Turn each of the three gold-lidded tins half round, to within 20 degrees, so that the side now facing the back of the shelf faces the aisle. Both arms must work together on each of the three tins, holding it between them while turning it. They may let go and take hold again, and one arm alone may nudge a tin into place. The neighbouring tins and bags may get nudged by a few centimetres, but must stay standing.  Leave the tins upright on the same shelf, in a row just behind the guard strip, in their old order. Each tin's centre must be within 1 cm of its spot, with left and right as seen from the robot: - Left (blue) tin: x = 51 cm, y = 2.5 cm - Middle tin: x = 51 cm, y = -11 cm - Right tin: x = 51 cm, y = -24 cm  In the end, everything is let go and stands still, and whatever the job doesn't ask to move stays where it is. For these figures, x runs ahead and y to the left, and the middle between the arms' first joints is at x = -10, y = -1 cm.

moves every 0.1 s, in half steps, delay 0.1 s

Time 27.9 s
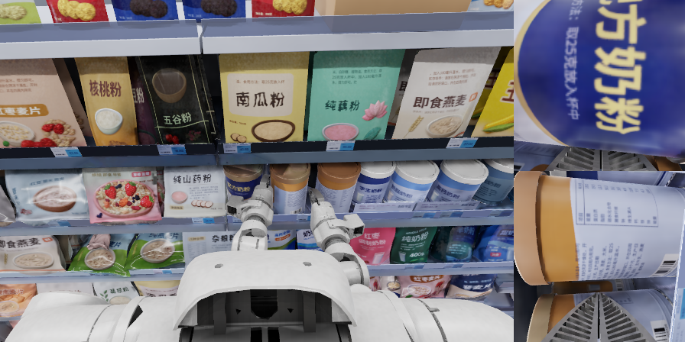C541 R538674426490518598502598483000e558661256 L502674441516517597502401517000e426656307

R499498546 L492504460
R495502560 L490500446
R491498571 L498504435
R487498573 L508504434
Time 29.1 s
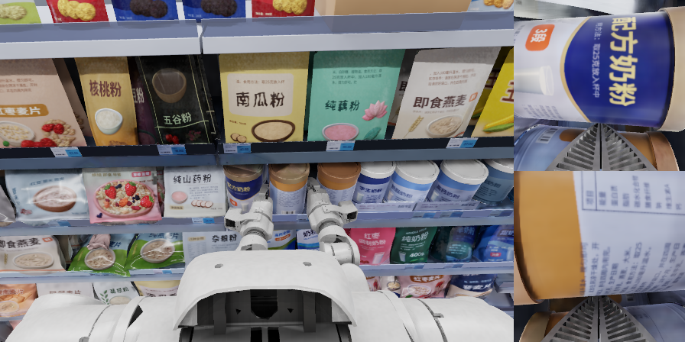C541 R537673435491517598502599483000e556663266 L501675432514517598502402517000e426658302

R482508432 L526496551
R475510437 L523494548
R499510453 L526494526
R528508466 L534494505
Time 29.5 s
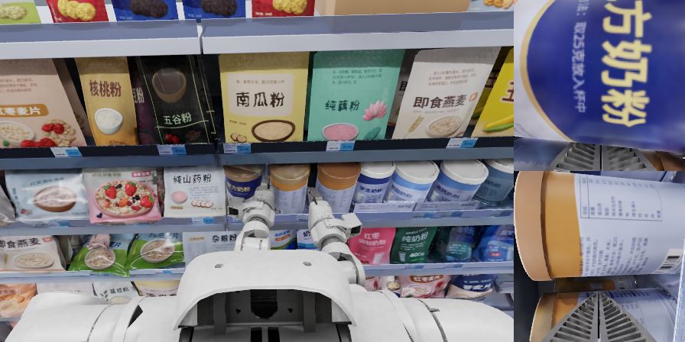C541 R537673424491517598502599483000e557661254 L503675442515518597502402517000e429657308

R527508468 L537496496
R508506463 L531496493
R501506466 L505494491
R501506470 L481494489
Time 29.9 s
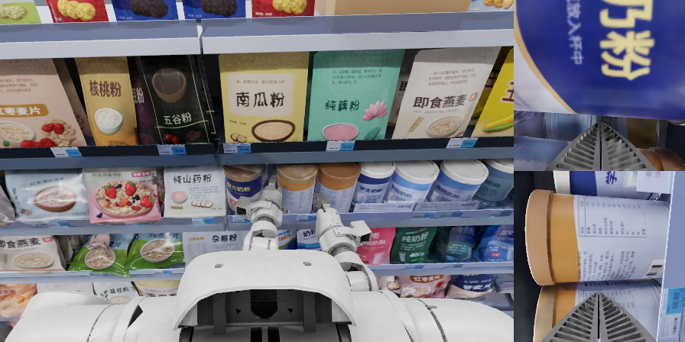C541 R541674417490517598502599483000e560658248 L509675441516518597502402517000e432657309

R478506472 L475498464e480512462
R456506473 L481500438e480516448
R453502476 L493508428
R454500487500496500500 L487506429
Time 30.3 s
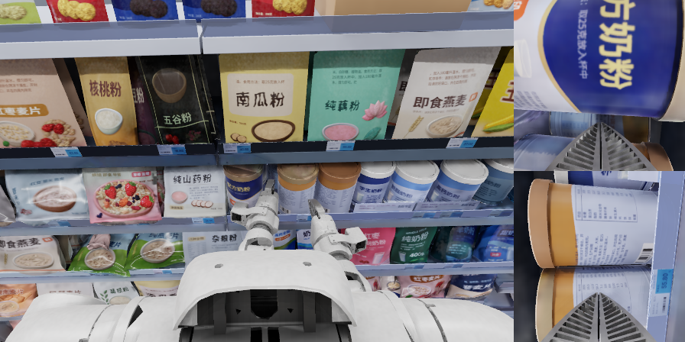C541 R535674412489517598502598483000e559657244 L506674433516517597502401517000e428659302

R448502494500492500500 L485504427
R448502498500492500500 L485504431
R441502499500492500500 L474504435
R441502499500492500500 L465504442
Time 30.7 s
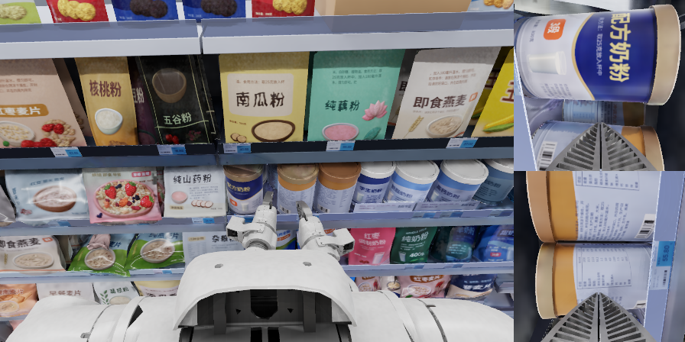C541 R525674411485517597503599483000e556657243 L504674420516517597502401517000e424660293

R447502500500492500500 L464504448
R470502499 L479502468
R474502500 L476502486500498500500
R470502499498496500500 L469498493500496500500
